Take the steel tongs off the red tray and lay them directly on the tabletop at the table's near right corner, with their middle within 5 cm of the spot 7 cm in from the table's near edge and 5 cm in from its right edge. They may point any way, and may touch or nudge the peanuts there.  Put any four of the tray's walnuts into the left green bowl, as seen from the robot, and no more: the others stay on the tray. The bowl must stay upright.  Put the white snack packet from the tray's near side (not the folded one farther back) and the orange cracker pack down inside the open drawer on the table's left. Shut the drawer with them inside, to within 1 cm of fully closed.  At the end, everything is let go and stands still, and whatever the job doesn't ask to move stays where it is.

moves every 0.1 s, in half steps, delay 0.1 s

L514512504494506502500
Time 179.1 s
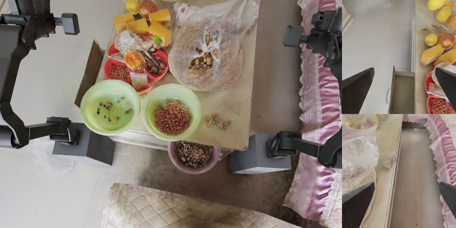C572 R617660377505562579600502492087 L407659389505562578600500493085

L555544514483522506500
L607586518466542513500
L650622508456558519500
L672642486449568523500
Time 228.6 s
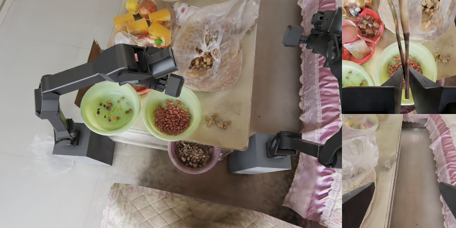C572 R617660377505562578600502492087 L496667332528590533591485462006

L615566473505544503500
L639586461507554502500
L651604448511562501500
L650618438512566498500
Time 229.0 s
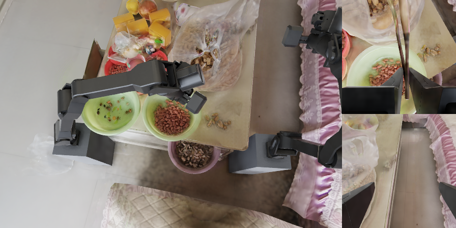C572 R617660377505562578600502492087 L519682326536589526575488435006

L641628429514568498500
L625630425514564498500
L606624425513558496500
L581608431513550496500
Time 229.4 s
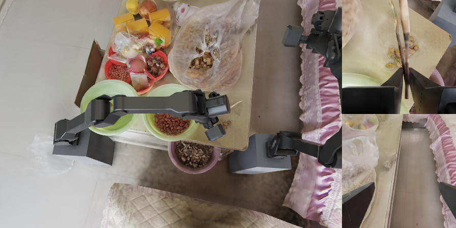C572 R617660377505562578600502492087 L546709311547587514538495408006

L555582444509538495500
L531550467505524496500
L513518487502510499500
L503502497
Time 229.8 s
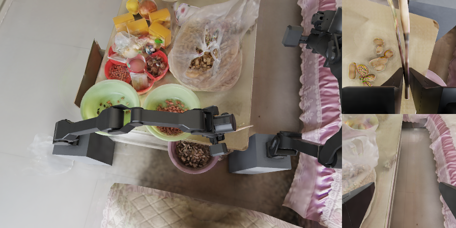C572 R617660377505562578600502492087 L555724302551586507516499401006

hold
hold
hold
L503504501
L504506499
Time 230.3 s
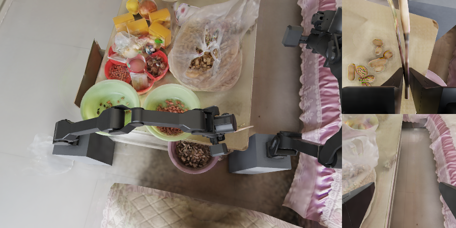C572 R617660377505562578600502492087 L556724302551586507515499401006

L503508501
L504506499
L504508499
L504510499
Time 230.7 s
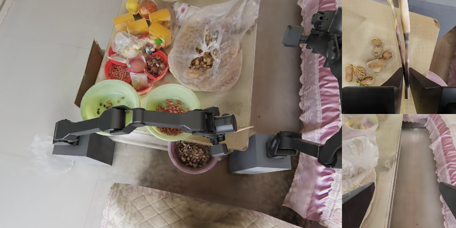C572 R617660377505562578600502492087 L556725302551586507515499401006

L504508501
L504506501
L504506501
L504508501
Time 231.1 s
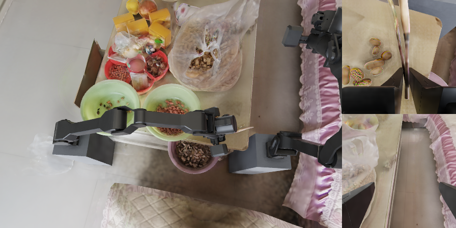C572 R617660377505562578600502492087 L557727302551586507515499401006

L504510501
L504508501
L504506501
L503508501
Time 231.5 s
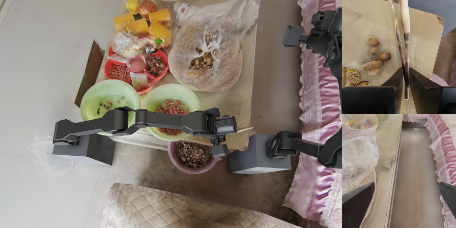C572 R617660377505562578600502492087 L557729302551586507515499401006

L503508501
L504508499
L504510499
L504508499
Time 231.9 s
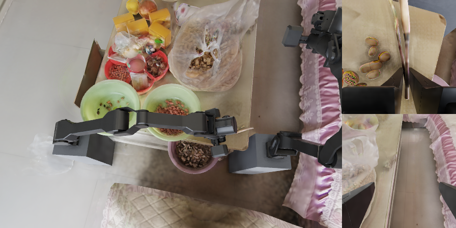C572 R617660377505562578600502492087 L558731302551586507515499401006

L500500500
L500500500
hold
hold
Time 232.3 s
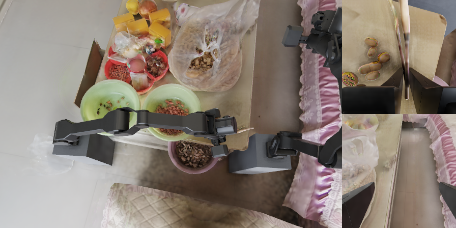C572 R617660377505562578600502492087 L558731302551586507515499401006

L500502500500500500524
L500500500500500500524
L500502500500500500516
hold
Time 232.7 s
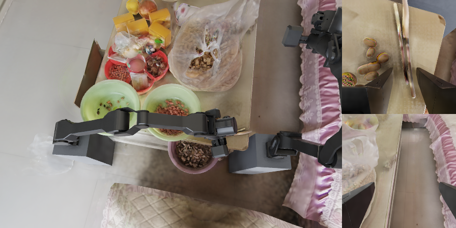C572 R617660377505562578600502492087 L558731301551586507515499401032

hold
hold
hold
hold
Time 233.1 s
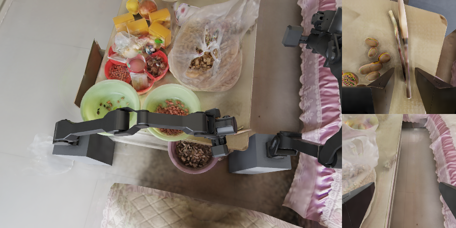C572 R617660377505562578600502492087 L558731302551586507515499401028

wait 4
L496474499
L489454499
L472424505499500503500
L459406511
L439414526499496504500
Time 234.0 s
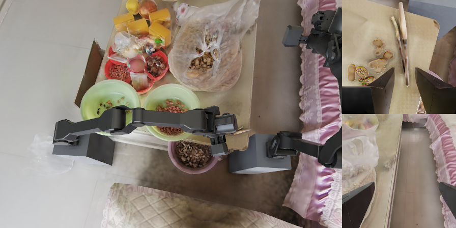C572 R617660377505562578600502492087 L555721302550586507515500401028

L424428538498494507500
L415434543497494509500
L414436545497494509500
L415436543499492509500
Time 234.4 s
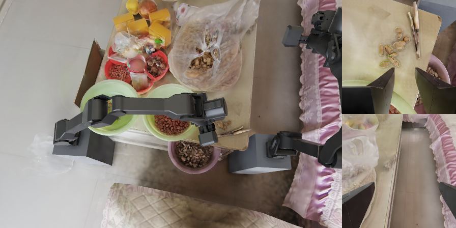C572 R617660377505562578600502492087 L540707310545589508519499402028

L414436541498492507500
L415434543496490508500
L415434543496490508500
L414434545497490509500
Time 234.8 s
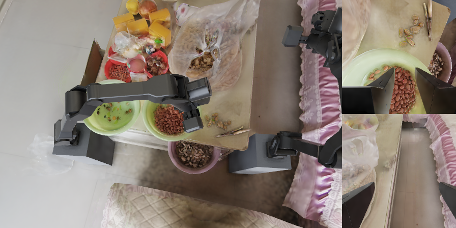C572 R617660377505562578600502492087 L523694319539592509526498403028

L415436543497490509500
L414434541496488508500
L415436543496486506500
L449460525497492503500
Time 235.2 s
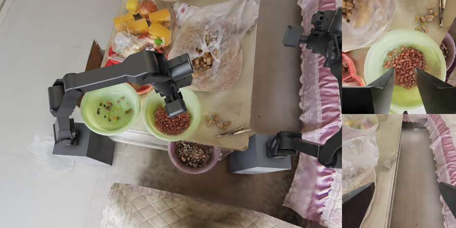C572 R617660377505562578600502492087 L506681328532594509534498406028

L484486508
L501498496
hold
hold
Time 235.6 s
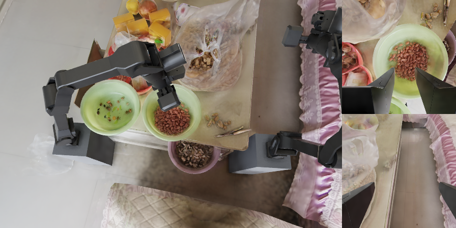C572 R617660377505562578600502492087 L502678330531595509536497407028

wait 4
L501516523501494502500
L498558578498480507500
L482612645494462515500
L454652688491450518500
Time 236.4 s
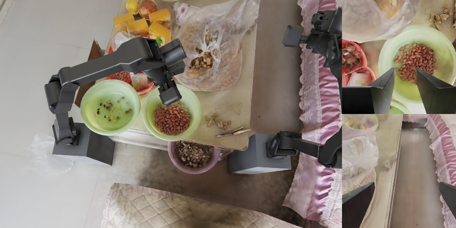C572 R617660377505562578600502492087 L501685340528595511544497410028

L426662686491448518500
L414642655492454515500
L432594596495470510500
L470540537497488503500
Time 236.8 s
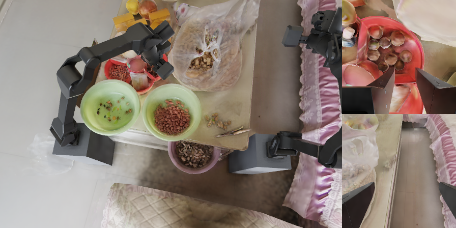C572 R617660377505562578600502492087 L487714373512599512571500429028

L496508506
hold
hold
hold
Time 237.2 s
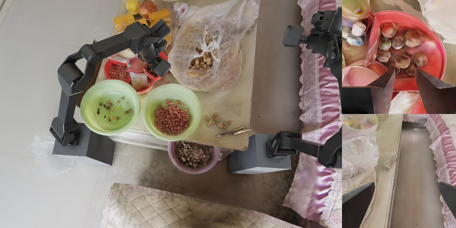C572 R617660377505562578600502492087 L485717376511599512573500432028

L502502499
L500508500
L500510500
L500512500
L503510501
L501510502499500503500
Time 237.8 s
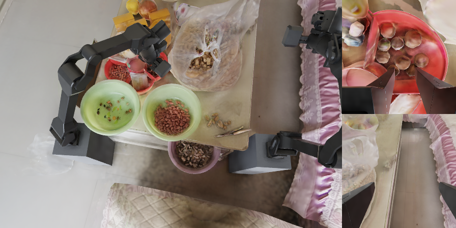C572 R617660377505562578600502492087 L485719376511599512573500432028

L500510500
L502510499
L502510499
L501510502
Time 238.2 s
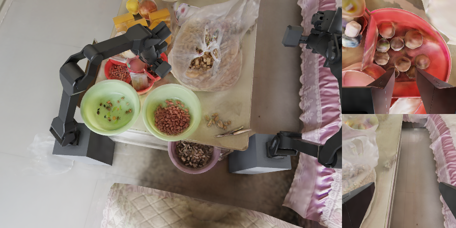C572 R617660377505562578600502492087 L485721376511599511573500431028

L500512500
L500512500
L501512502499500503500
L501512502
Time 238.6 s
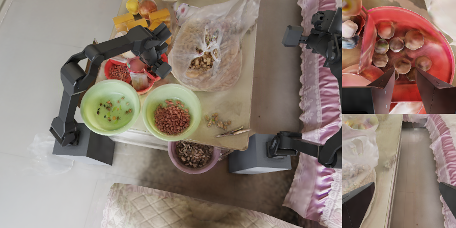C572 R617660377505562578600502492087 L486723376511599511573500431028

L501510502
L500510500
L500510500
L500510500
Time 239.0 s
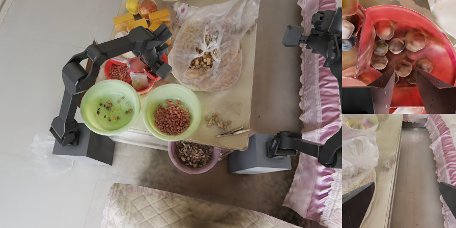C572 R617660377505562578600502492087 L486724376510599511573500431028

L501510502498500501500
L501512502
L500510500
L500504500
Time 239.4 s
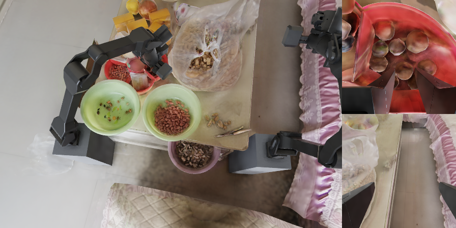C572 R617660377505562578600502492087 L486726377510599510573500432028

hold
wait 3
L500502500500500500491
L500500500500500500491
L499500498499500503494
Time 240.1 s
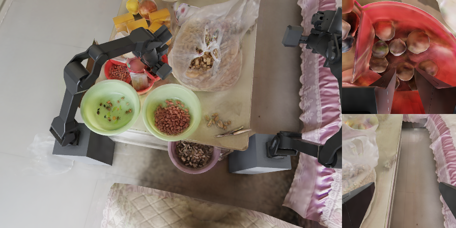C572 R617660377505562578600502492087 L486727377510599510573500432024

L500500500500500500495
hold
hold
L500500500500500500506
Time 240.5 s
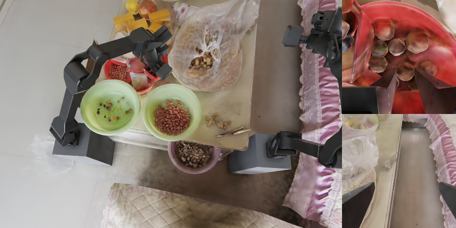C572 R617660377505562578600502492087 L486727377510599510573500432023

hold
L498478494
L497458490
L487436479
L477426468501500497500
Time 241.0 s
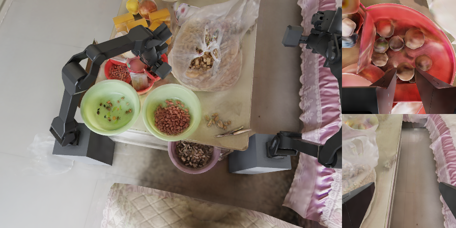C572 R617660377505562578600502492087 L485721375509599510573500431023

L459430452504498494500
L447440442506498492500
L441446437505496490500
L442444439505496490500
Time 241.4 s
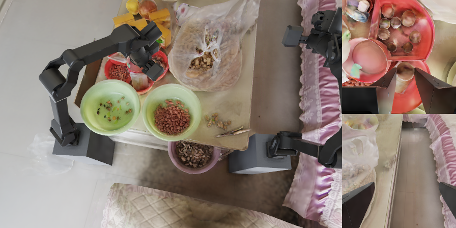C572 R617660377505562578600502492087 L477708366513598513573499432023

L442444439505498490500
L442444439505500490500
L466468461503500495500
L489492487
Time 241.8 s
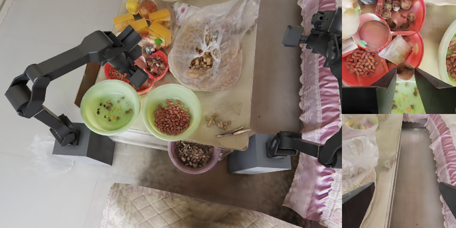C572 R617660377505562578600502492087 L466696354520597516574496433023

hold
hold
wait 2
L497508497
L487528487497500503500
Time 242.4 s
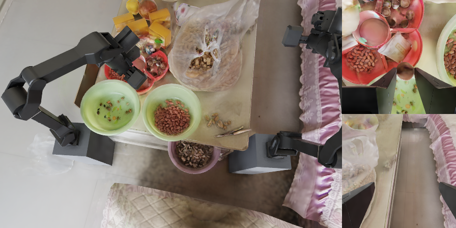C572 R617660377505562578600502492087 L465696353520597516574496433023

L477552474494502508500
L464572461493504511500
L452584450491504511500
L444590445491504511500
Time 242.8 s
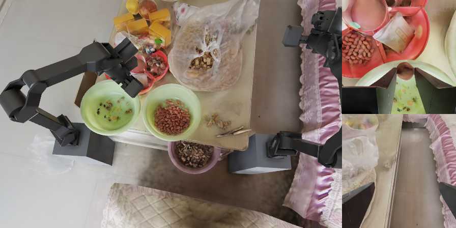C572 R617660377505562578600502492087 L459707347515598512573497432023

L443588443491504511500
L445578447491504511500
L454560456494504508500
L470536474497502505500
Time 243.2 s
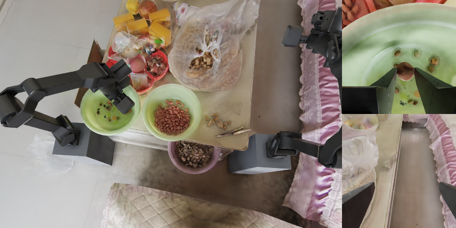C572 R617660377505562578600502492087 L448724336508600506572498431023

L489512491
L497500499
hold
hold
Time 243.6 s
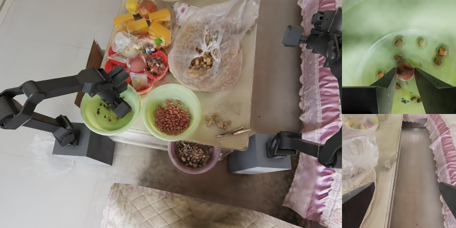C572 R617660377505562578600502492087 L445726334506600505572499430023

hold
L500500500500500500514
L500500500500500500506
hold
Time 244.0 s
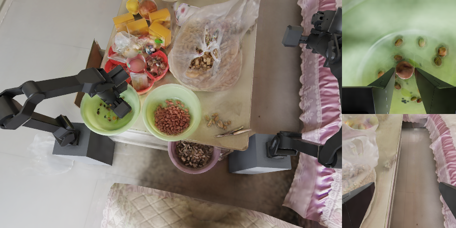C572 R617660377505562578600502492087 L445726334506600505572499430031

L500500500500500500494
L500500500500500500506
hold
hold
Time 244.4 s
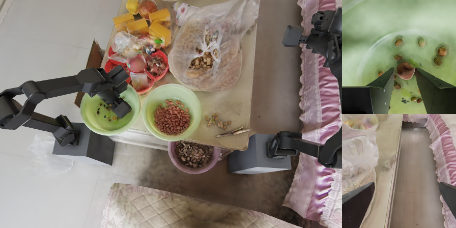C572 R617660377505562578600502492087 L445726334506600505572499430029

hold
L506474504
L511448509
L538432534504498494500
L559432552506496492500
L574432564509496489500
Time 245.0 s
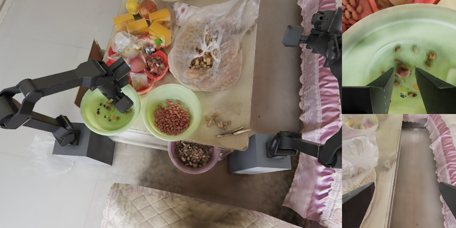C572 R617660377505562578600502492087 L450717338508599506572499430029

L571434563507498489500
L573432562507498489500
L573432562508498491500
L573432562508498491500
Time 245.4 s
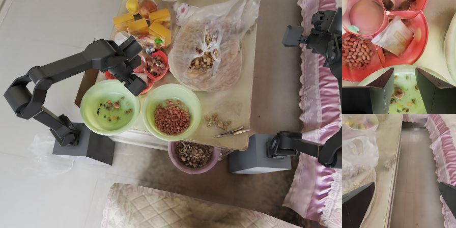C572 R617660377505562578600502492087 L465703351515598512573497432029

L572432565508498491500
L544460538504500494500
L515488514
hold
